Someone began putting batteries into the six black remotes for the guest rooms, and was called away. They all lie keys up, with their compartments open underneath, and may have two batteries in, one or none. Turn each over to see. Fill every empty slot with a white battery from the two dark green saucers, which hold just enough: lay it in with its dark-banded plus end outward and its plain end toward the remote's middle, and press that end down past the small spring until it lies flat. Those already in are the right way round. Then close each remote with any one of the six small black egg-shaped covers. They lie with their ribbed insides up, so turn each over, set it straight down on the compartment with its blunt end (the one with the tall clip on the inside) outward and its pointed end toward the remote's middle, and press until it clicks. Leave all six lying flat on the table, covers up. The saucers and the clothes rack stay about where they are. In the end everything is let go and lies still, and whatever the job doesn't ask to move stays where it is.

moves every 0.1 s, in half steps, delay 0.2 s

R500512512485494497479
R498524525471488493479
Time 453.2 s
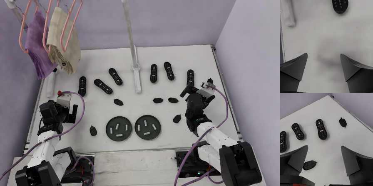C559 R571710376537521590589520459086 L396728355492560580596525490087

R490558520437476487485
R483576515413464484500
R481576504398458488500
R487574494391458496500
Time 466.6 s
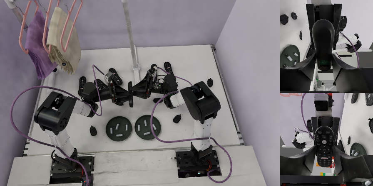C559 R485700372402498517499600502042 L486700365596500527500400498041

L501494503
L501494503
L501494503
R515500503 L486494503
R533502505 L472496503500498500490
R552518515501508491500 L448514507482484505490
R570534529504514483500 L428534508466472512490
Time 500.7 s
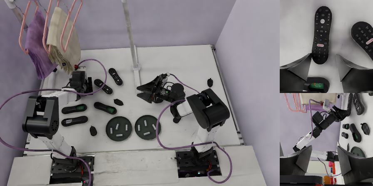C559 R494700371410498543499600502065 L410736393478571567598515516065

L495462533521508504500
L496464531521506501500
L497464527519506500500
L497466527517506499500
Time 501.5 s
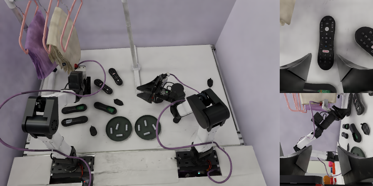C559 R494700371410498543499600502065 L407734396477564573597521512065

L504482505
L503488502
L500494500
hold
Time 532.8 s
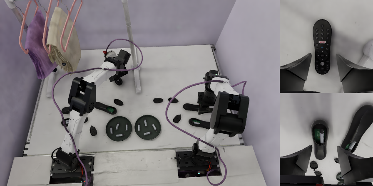C559 R581734361520598494489496401065 L459736419469579553585498553066

R501476527514500500500 L497520491494502501500
R500482522512500500500 L498518492
R498490513507500500500 L502508497
R497498508
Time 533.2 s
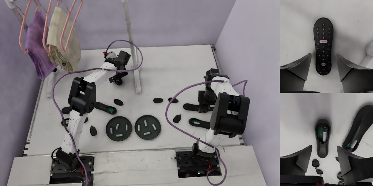C559 R581732363520598497489499401065 L458738418469579552585499553066

R498502506
R497502505
R498502503
R496502502
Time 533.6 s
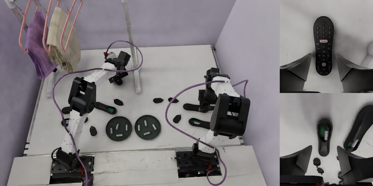C559 R581731364521598499489501401065 L458739417469580552585499552066

R499502502
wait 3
R484490502510496507515 L499498502500500500460
R467480503520494513515 L499498502500500500460
R443460503535488523511 L499498502500500500471
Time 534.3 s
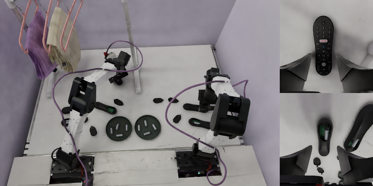C559 R581731364520598499489501401067 L458739417469580552585499552060

R421450497544480531500 L499498502500500500486
R400442497553472539500 L499498502500500500486
R384438503560464546500 L499498502500500500486
R374438514564458551500 L499484502
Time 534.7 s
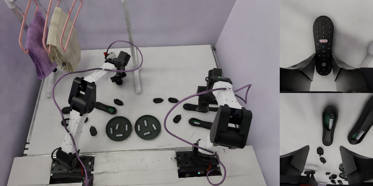C559 R576724365513598515490516402079 L458739417469580552585499552041

R372434522566452552500 L499468502
R375432531566448552500 L503442492503500495490
R380426534568446549500 L505418484508498488490
R389420535570446546500 L533404500526498464490
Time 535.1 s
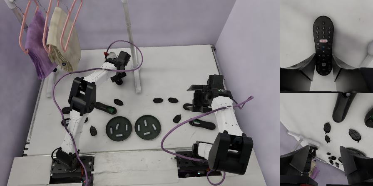C559 R559712366485586548499548412079 L459738417469580552586499552041

R396412535575446542500 L564380523544498443490
R402410529576446537500 L595346530563500414490
R407412523576446533500 L616322537576502394490
R409420512574446529500 L618304505577510381490
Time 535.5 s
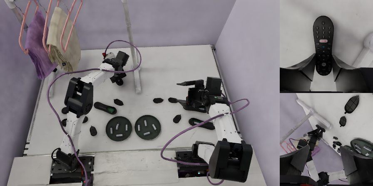C559 R545702371456563564504573431079 L461734415479581555585488551041

R411428504572446528500 L619282482578516372490
R413440498570444524500 L610274448577526371490
R414442489571442522500 L599266424577534371490
R414448482572440521500 L582276396574542379490
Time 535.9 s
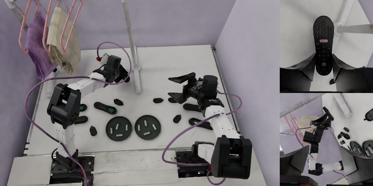C559 R532693374434535567506591458079 L473720411515566574569439540041

R413454472573438519500 L567284374572548385490
R413470465569436519500 L550330346562552397490
R415482459564434515500 L534370322553554408490
R403514470545436512500 L520422329537548429490
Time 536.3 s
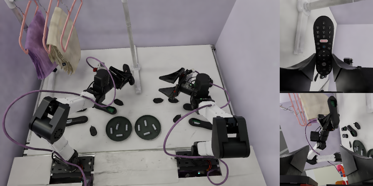C559 R520689375415511552504599485079 L482704395550531581534407515041

R387534486530440510500 L513454348523542446490
R392536494521454509500 L505458396518530462490
R404536493513466506500 L501470429512520474490
R429520488509480504500 L500470460509512482490
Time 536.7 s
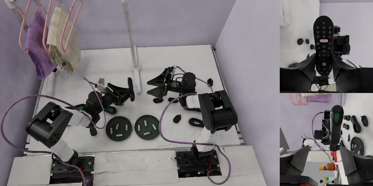C559 R506694373404501528501600498079 L485704373569511572511401505041

R442506491509488504500 L502466475509508487490
R445498493509494504500 L504462483510506488490
R444498495508498503500 L502466487509504489490
R452498500507502504500 L502466487509504489490
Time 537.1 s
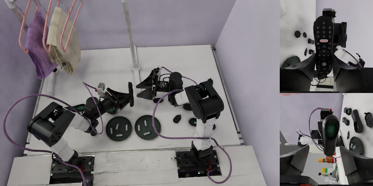C559 R493701372401500513500600498079 L485705366574506568505400504041

R462496504507504504500 L502468487509504489490
R477498506505504503500 L502470489508504491490
R488498507505504503500 L501474491507504493490
R492496505505502503500 L501482496505502496490
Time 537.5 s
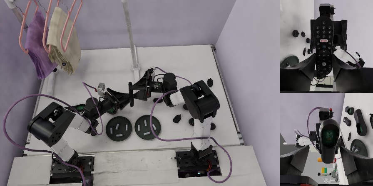C559 R485701371401500510500600499079 L485703365574503567502400502041

R493496503505502503500 L499488497
R493496503506502502500 L498492499
R493496503506502502500
R494496501506500502500
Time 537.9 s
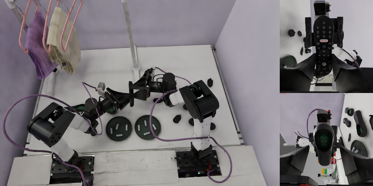C559 R485701371401500512499600499079 L485701364575500566500400500041

R496498499 L499504502
L499506502
L499506502
L499506502
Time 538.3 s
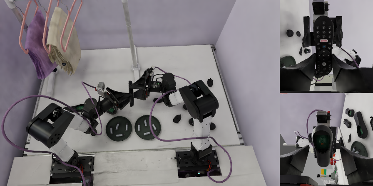C559 R484701371401499512499600500079 L485700364575499566499400499041

L499506502
L499506502
L499506502
L499506502
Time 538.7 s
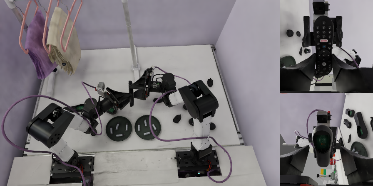C559 R484701371401498512499600501079 L485700364575499566499400499041

L499504502
L499504502
L499506502
L499504502
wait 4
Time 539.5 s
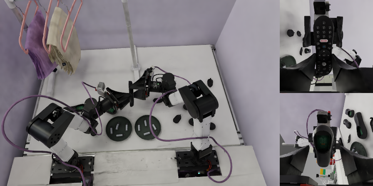C559 R484701371401498512499600502079 L485700364575499566500400500041

hold
hold
R500500500499500502460
R500500500499500502460
R500500500500500500460
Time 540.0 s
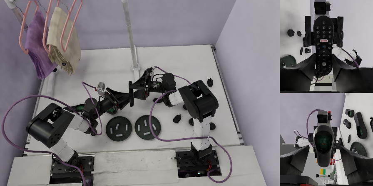C559 R484701371401498512499600502074 L485700364575500566500400500041

R500500500497500501484
R500500500497500501485
R500500500498500499485
R500500500498500499486
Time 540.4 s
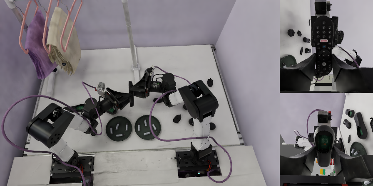C559 R484701371401498512498600502041 L485700364575500566500400500041

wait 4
L502500501500500500526
L502500501500500500526
L500498500500500500522
L499500502
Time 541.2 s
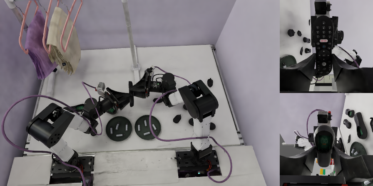C559 R484701371401499512499600501041 L485700364575500566500400500053

L500498500
R500496500
R500496500
R516496501 L486500500
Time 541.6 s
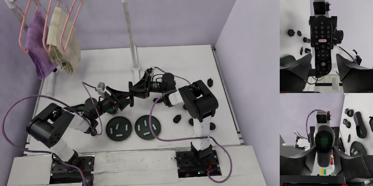C559 R484701371401499512499600500041 L485700364575500566500400500066

R529496502502502501490 L469500499
R559512512487516494490 L457512489494502506500
R587528521473530487490 L451524480487502513500
R607566529447550471490 L458568466470504528500
R612598537429562459490 L465614458452502545500
R617624526416568446490 L464646446439502558500
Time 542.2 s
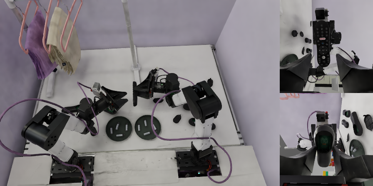C559 R491703373402503519502600493041 L479701364574503567501400502066

R629644510409570438490 L455660433433500566500
R647648486406570432490 L444650421437502571500
R660646470406570427490 L436636415440502573500
R674638453404568421490 L426622409445506581500
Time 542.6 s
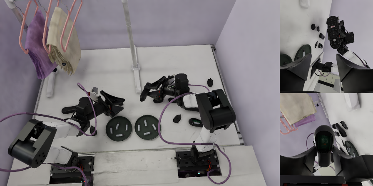C559 R507714380417534544514590458041 L474713357571531563522405522066

R680628443402566415490 L421604406449510586500
R689596444404560409490 L407588397452520600500
R695568443406556406490 L395582386453528610500
R693542444406546406490 L382568385452538622500
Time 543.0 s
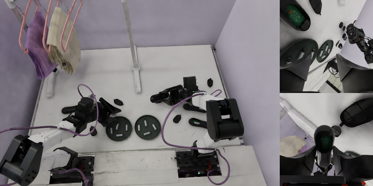C559 R530729378453576544519558421041 L466725348556564552551424540066

R691534438400540409490 L371556383452544629500
R660538478414534427490 L416538410458552616500
R633538519434528443490 L460520436466558600500
R594544532461520465490 L491504466477546569500
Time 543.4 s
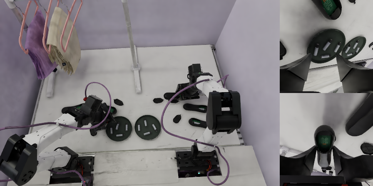C559 R555732381497598519514520403041 L456731336525591532586464537066

R564550530478516479490 L503494485489532543500
R545542515486512489490 L490492489495516526500
R539534521491512492490 L489494491497510519500
R532524523494510494490 L486500489495508518500
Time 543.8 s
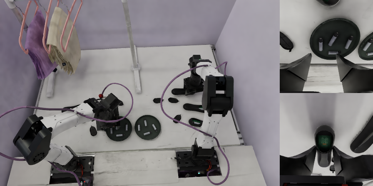C559 R567738391515599505508504400041 L459731333505598521598492517066

R531518515496510495490 L483502489495506516500
R527514503495508497490 L479504489495504516500
R524512499493508496490 L479504489495504516500
R524512496493508496490 L479504489495502516500
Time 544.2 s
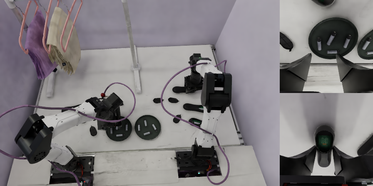C559 R569740395516599505506504400041 L460731333504598521599493515066

R522514493493508496490 L479504489495502516500
R521516485491508496490 L482502491496502514500
R520516484491508496490 L487502491496502509500
R520516484491508496490 L493500496
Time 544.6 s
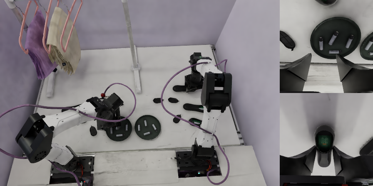C559 R569739397516598506506505400041 L459731332500598520599497514066

R520516484491506496490 L497500498
R519514486492506497490
R512508489494504498490
R507504490
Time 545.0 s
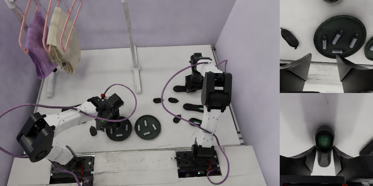C559 R570740397517598505504504400041 L457731331497598519599501513066

R501504491
R498504492
R498504492
R498504492
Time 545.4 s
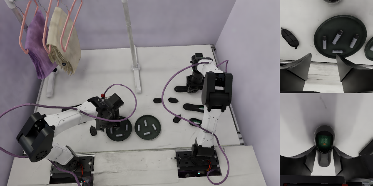C559 R572741396518598504503503400041 L457731331497598518599501513066

R497504493
R499504494
R499504494
R498504496
R498504496
R498502496
R498502496
R498502496
R498502496
R498502496
R498502496498500499526 L502500501501500498460
R499502497500500500526 L502500501501500498460
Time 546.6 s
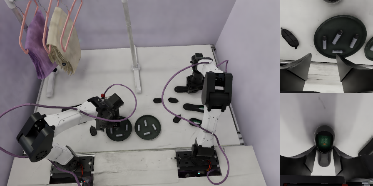C559 R572741396518598503503502400041 L457731331497598519599501513066

R498502499500500500522 L500500500501500498465
L500500500500500500492
L499500497500500500495
hold
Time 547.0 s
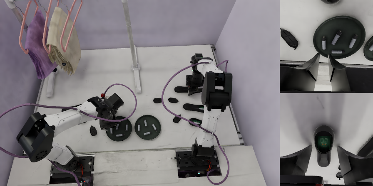C559 R572741395518598502502501400065 L458731331497598519599500513021

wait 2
R499484502 L505510515516498498500
R499468502 L510520533531498496500
R484444487500488500500 L507536526530498498500
R469418482503476499500 L498544513522496500500
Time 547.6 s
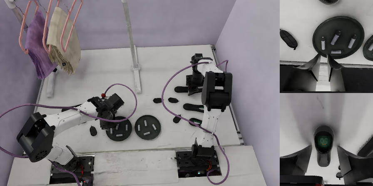C559 R572741395518598501502501400065 L459732332498598521599499512019

R427408455506444502500 L492540505511496502500
R389402433512414503500 L487536498504494505500
R357416405511392505500 L487526498502494504500
R346436395510382507500 L487520498501496506500
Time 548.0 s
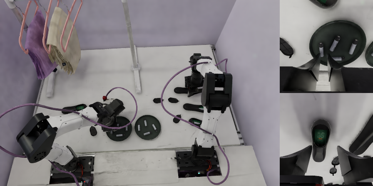C559 R567736389518598499514497401065 L459737333499596529599498511019

R347458398508378505500 L487516498501496506500
R348474399508378505500 L488512500501496506500
R348484404512378508500 L488512500501496506500
R344490406512378510500 L487512498501496506500
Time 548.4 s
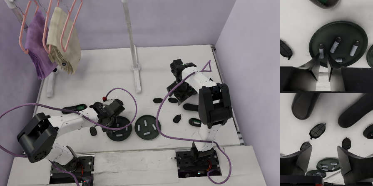C559 R544729370515599507565495424065 L459738333499596529599498511019

R343496408513380513500 L489512498
R340502408513382513500 L492508497
R364504426512402515500 L496504499
R388502444510422514500
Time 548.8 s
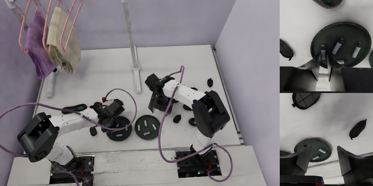C559 R521730351508599513597495477065 L458740332497596529599500512019

R431500477508454513500
R460498500507476512500
R471492512507488512500
R475490513507492512500
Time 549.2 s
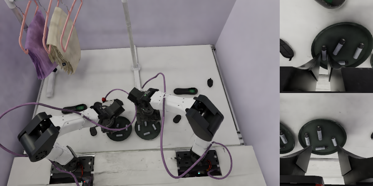C559 R508732340501599516599497514065 L457740332496595529599500513019

R476490511507492512500
R476490511507494512500
R477490509505494510500
R483490508503496509500
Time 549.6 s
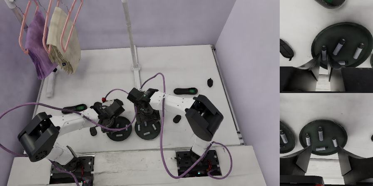C559 R507732341500599516599498516065 L457740332496595529599500513019

R490490505503498507500
R492490505
R496492502
R496492502
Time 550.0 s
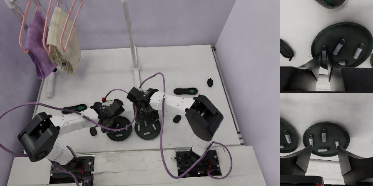C559 R505732342496598517598501518065 L457740332496595529599500513019

R497492501
R499496502
hold
hold
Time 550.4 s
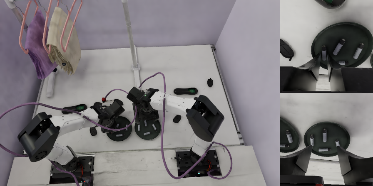C559 R504731342495598518598502519065 L457740332496595529599500513019

hold
R500498500500500500460 L500498500498500499481
R500500500500500500460 L500498500500500500481
R500500500500500500468 L500498500500500500489
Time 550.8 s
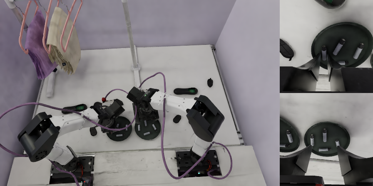C559 R504731342495598518598502519060 L457740332496595529599500513015

R500500500500500500494 L503498499498500499491
L500498500500500500491
L500498500498500499491
L503500499
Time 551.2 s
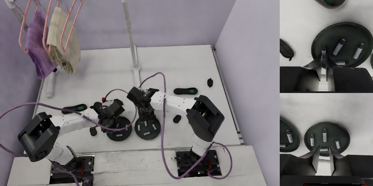C559 R504731342495598518598502519023 L457740332496595529599500513009

hold
R489506517514500504500
R478514534528502511500
R484532528528502509500 L501484498
R497548512521500504500 L501466498
R509550501509500497500 L503452499
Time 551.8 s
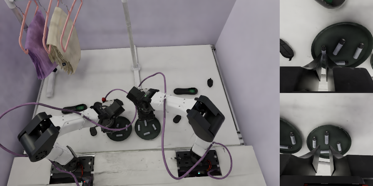C559 R503731344491597523598504519022 L457740332496596529599500513009

R516548494503502492500 L504440505
R514536497502502494500 L502454504
R512532496500502493500 L496474499
R513528494501502491500 L495490497
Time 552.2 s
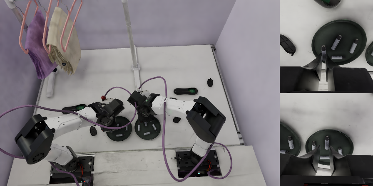C559 R502735344489595528598505520022 L458734333498596529599499513009

R513526494501502491500 L497494498
R515526495499502490500 L499494502
R515526495498502492500 L501494503
R515524495498504492500 L502494504
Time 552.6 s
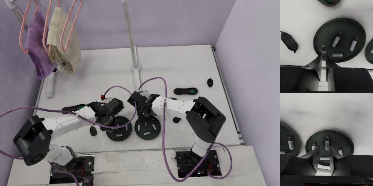C559 R502736344489595529598505520022 L457733332497596528599500513009

R512516496499502494500 L504494505
R504506501 L502496504
hold
hold
